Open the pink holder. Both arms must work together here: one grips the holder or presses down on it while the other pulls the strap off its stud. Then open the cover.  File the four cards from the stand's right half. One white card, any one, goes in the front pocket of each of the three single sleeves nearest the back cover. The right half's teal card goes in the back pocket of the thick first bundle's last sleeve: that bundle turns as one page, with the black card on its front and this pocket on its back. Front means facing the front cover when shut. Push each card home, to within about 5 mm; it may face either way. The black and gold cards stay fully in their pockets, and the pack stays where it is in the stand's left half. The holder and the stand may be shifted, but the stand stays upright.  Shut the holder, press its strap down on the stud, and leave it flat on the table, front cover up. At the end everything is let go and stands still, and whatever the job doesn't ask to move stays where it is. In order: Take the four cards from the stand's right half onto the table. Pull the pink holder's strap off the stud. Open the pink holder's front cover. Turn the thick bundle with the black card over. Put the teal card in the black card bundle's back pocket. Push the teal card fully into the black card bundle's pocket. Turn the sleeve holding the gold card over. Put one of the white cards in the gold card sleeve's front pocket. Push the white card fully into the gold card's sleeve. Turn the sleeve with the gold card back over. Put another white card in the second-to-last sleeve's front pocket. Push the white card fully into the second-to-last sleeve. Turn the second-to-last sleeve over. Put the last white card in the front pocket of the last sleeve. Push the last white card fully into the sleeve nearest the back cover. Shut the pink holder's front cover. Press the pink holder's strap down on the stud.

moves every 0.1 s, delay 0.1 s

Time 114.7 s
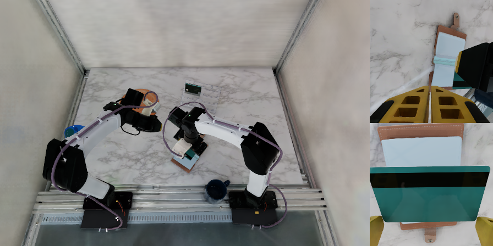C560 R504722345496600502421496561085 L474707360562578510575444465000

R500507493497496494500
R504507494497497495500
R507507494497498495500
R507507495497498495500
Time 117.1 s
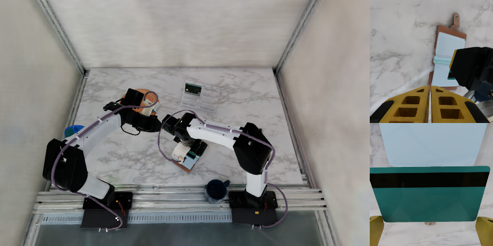C560 R508725349516597519417503555085 L474707360562578510575444465000

R509514512512503494500
R506514510509503497500
R504515508507503498500
R502516506506503499500
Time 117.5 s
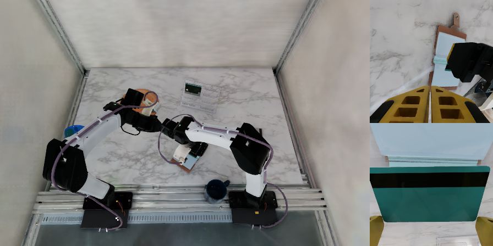C560 R510727351522593528417503556085 L474707360562578510575444465000

R502517505505503499500
R502516503504503500500
R502513503503503500500
R502510503503503501500
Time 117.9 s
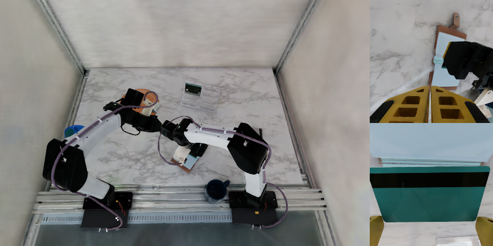C560 R510729352524592530417503556085 L474707360562578510575444465000

R502509502503502500500
R502509502503502500500
R503509502502502500500
R502507501
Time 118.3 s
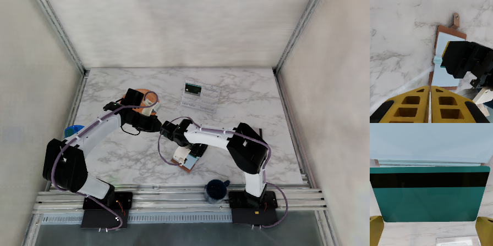C560 R510730352524592531418502557085 L474707360562578510575444465000

R501504502
R500502502
hold
hold
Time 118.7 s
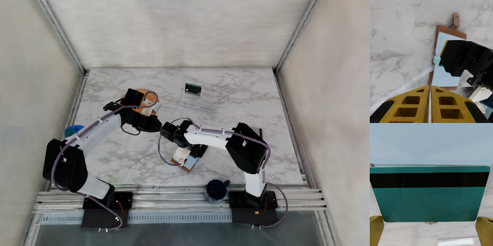C560 R510732352524592532418501558085 L474707360562578510575444465000

hold
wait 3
R502501499501500501500
R504502499502500502500
R503503499
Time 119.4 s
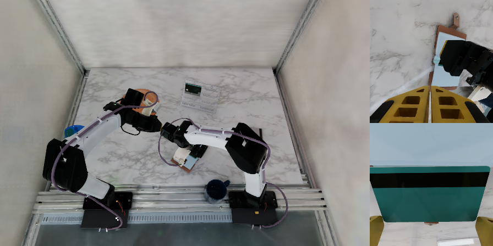C560 R511733352524592532418502558085 L474707360562578510575444465000

R498499502502500503500
R496495503502500504500
R495493504502500504500
R496493503502500503500
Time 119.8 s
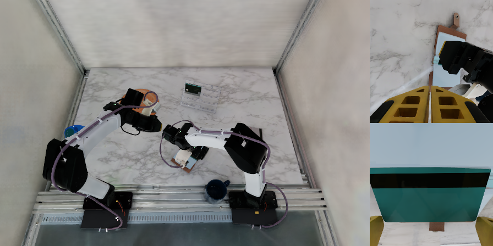C560 R512735351525592532418502558085 L474707360562578510575444465000

R496493502502500503500
R497493501502500503500
R497493502502500503500
R497493501
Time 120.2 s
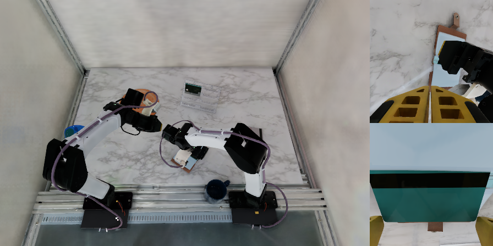C560 R512735352524592532418501558085 L474707360562578510575444465000

R498493501
R498493501
R499494501
R499497501
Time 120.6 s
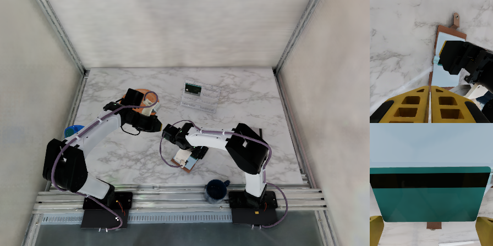C560 R511734352523592533418499558085 L474707360562578510575444465000

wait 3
R499502500
R499503500501500499500
R499503499
R499505499501500498500
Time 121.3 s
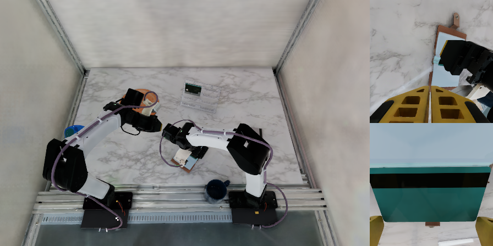C560 R511733352522592534419498558085 L474707360562578510575444465000

R499505499
R499505498
R499505498
R500505498
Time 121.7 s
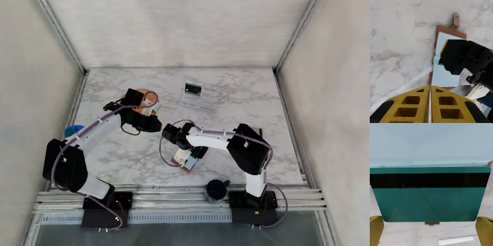C560 R511733353522591535419497559085 L474707360562578510575444465000

R499505498
R499505498
R499505498
R500505499
R501505499
R501504500
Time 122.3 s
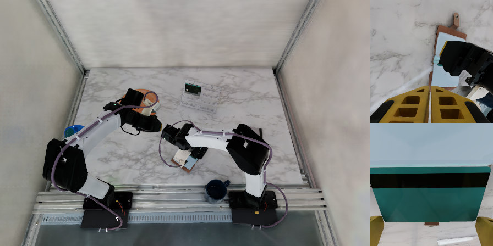C560 R510733352522591535419498558085 L474707360562578510575444465000

R500502500
hold
hold
hold
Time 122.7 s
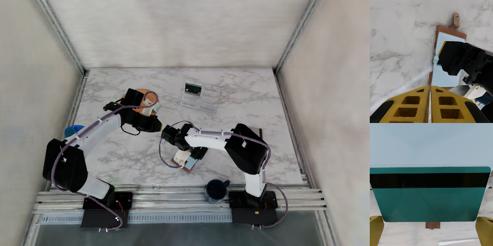C560 R511734352523591534419499558085 L474707360562578510575444465000

hold
R500501501
R500502501
R500502501
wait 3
R499501498
R498501496
R496501494499500501500
R495502492498500502500
R495502491496500503500
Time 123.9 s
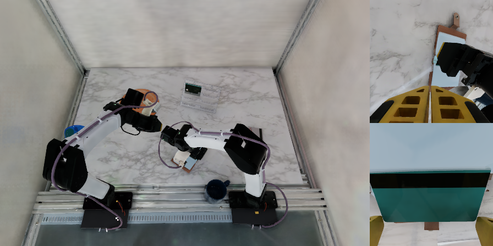C560 R510735352523591535418498558085 L474707360562578510575444465000

R493502488495500504500
R492502487494500505500
R493502488494500504500
R494502489494500504500
R495501491495500503500
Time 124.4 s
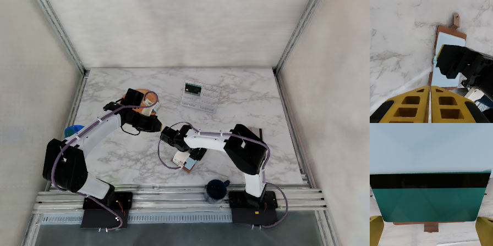C560 R509735351522591534418498558085 L474707360562578510575444465000

R495501491495500503500
R495501491495500503500
R496500492496500503500
R497500494497500502500
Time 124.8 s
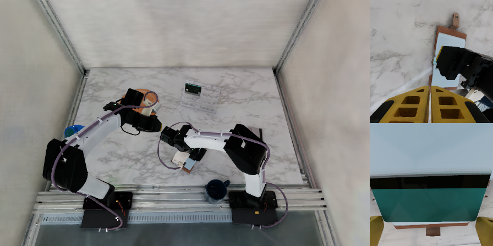C560 R509735350521592532418498558085 L474707360562578510575444465000

R499499496
R500498498
R501497500
R501497501
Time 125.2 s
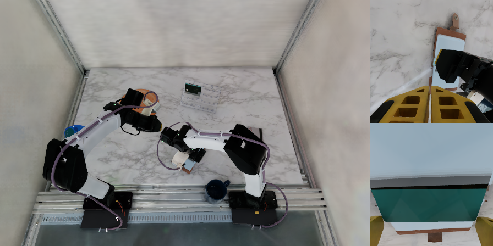C560 R508736348519594530418498558085 L474707360562578510575444465000

R502497501
R502497501
R501497501
R501497501
R501497501
R501498501
R501498500
R501498500
R500498501
R500498501
R500498501
R500498501
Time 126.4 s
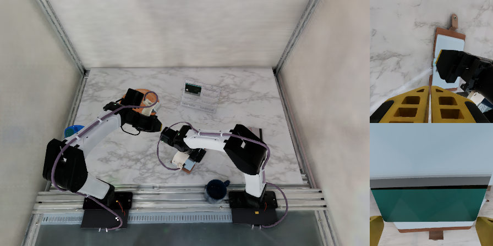C560 R508736348520594529418499558085 L474707360562578510575444465000

R499498501
R499498501
R499498501
R499498502
R499499502
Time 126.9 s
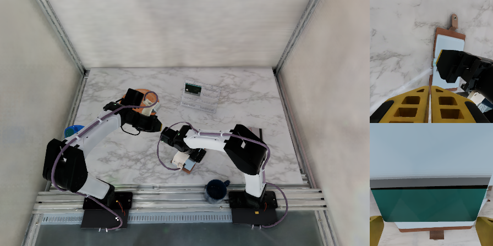C560 R508736348520594529418499558085 L474707360562578510575444465000

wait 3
R496500498499500502500
R493501494497500503500
R490501491496500504500
R488501488494500505500
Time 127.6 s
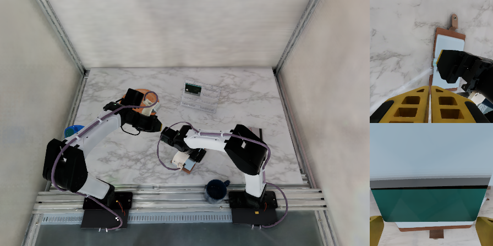C560 R508735348519594529418499558085 L474707360562578510575444465000

R490502490495500504500
R492502489495500504500
R492503489495500504500
R492503488494501504500
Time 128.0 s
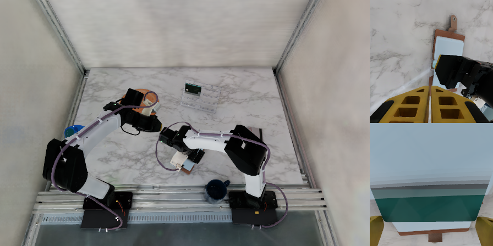C560 R506735346516595526418498557085 L474707360562578510575444465000

R492503488494501504500
R492503488494501504500
R491503488495500504500
R492502489496500503500
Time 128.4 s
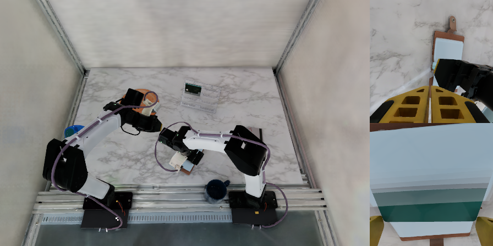C560 R504736344514596523418498557085 L474707360562578510575444465000

R494502492496500503500
R496502494497501502500
R497501496497501502500
R497501496
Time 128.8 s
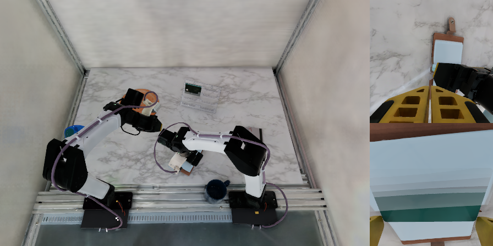C560 R503736342513597521418498557085 L474707360562578510575444465000

R497501497
R498501497
R498501498
hold
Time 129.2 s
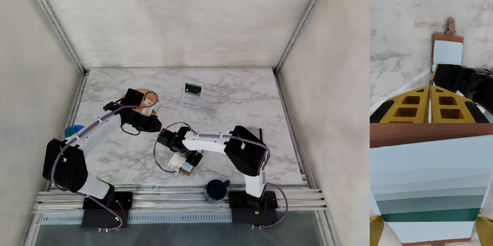C560 R503736342512597520418498557085 L474707360562578510575444465000

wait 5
R500501500500498499500
R500501499500496499500
R500502498500494499500
R499502498500492499500
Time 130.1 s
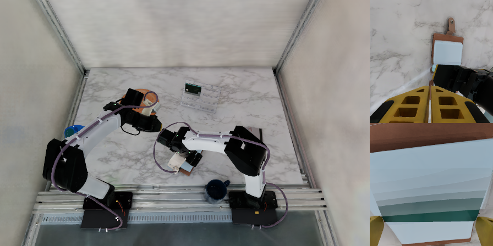C560 R502736341511597519418498558085 L474707360562578510575444465000

R499502498500491500500
R499503498501491500500
R500503498501492500500
R500503498501494500500
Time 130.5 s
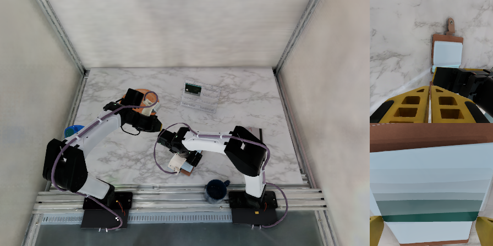C560 R502736341511597519415499553085 L474707360562578510575444465000

R501503499501495501500
R501503500501496501500
R501503500501497501500
R501503499501497501500
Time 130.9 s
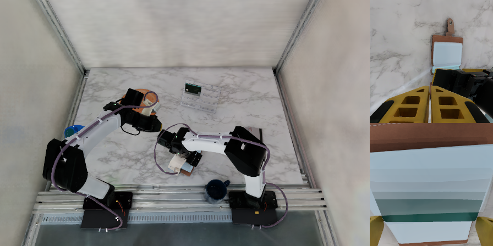C560 R502736341511597519414499551085 L474707360562578510575444465000

R501503500
R501502500
hold
hold
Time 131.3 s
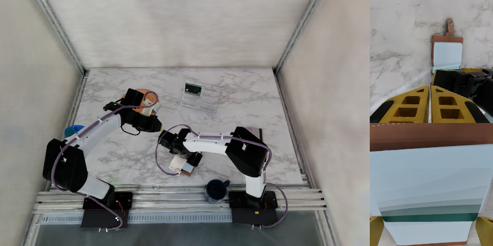C560 R502737340509597520413498549085 L474707360562578510575444465000

hold
hold
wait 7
R500500500500500500514
R500500500500500500509
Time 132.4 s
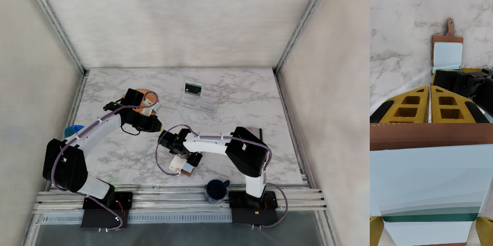C560 R502737340509597520413498549086 L474707360562578510575444465000

R500500500500500500506
hold
hold
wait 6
R500491500
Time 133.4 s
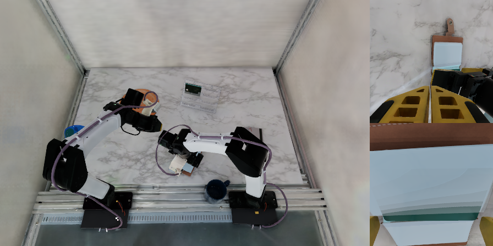C560 R502737340509597520413498549092 L474707360562578510575444465000

R500483500
R500474499499506501500
R500468498499512502500
R499472497498521504500
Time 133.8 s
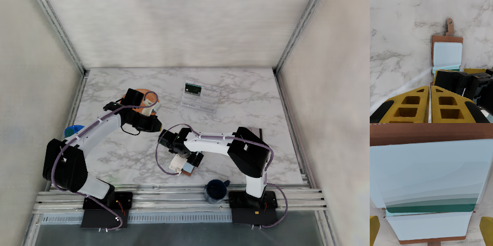C560 R502734340509597521413497550092 L474707360562578510575444465000

R502480494496529505500
R503489492494537506496
R503492491493544508500
R500493491494548510495
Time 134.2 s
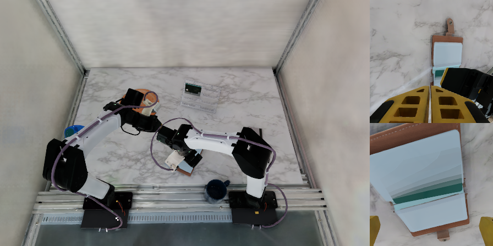C560 R501729339507598517428493569090 L474707360562578510575444465000

R500493493494551511500
R499492493494553511500
R500493493494553512500
R500495493493553511495
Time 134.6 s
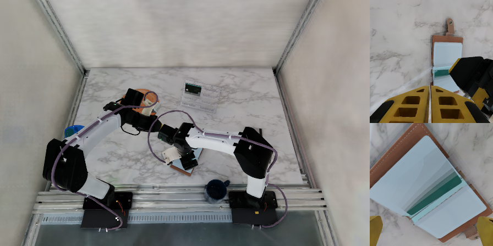C560 R500728337503599511466491594087 L474707360562578510575444465000

R501498492493553511495
R500500493493554512495
R498501494493554512500
R495499498496540510500
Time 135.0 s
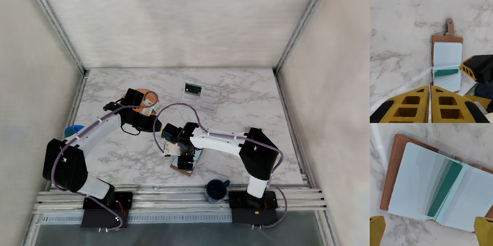C560 R502728334499600505514495599081 L474707360562578510575444465000

R493499502498526508500
R494499503499515506500
R496500503499509504500
R496499503499506503500
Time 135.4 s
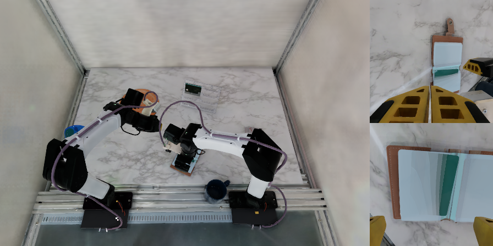C560 R501728333495600504538498593081 L474707360562578510575444465000

R497499504500505503500
R497499504500503502500
R498499503
R499499501
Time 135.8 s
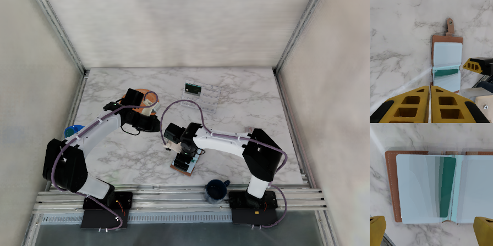C560 R501728334493600504542499591081 L474707360562578510575444465000

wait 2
R495507500499500498500
R492513500498500495500
R490516501497500494500
R489519501497500493495
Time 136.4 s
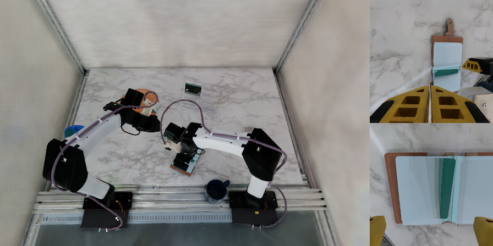C560 R500728334493600503543500590081 L474707360562578510575444465000

R491519500497500493495
R492516498497500494500
R492515498498499494500
R494513497498499495500
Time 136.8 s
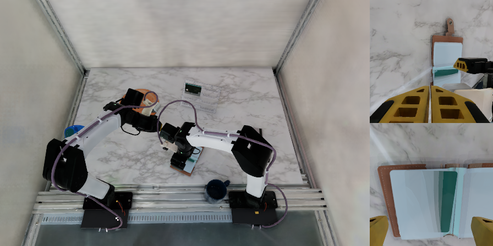C560 R497732335497600501545500589076 L474707360562578510575444465000

R496514496498498495500
R498515496499498496500
R498515497499498496500
R498514497499498496500
